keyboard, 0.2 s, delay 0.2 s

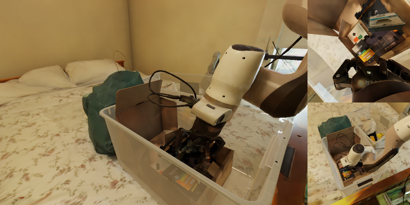R 112 361 351, -30 96 -1, 95 30 3, 67. Camera 441, 0 42 91, 100 1 0

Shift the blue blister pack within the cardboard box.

> d4 r1 w7 i1 e8 j1 x7
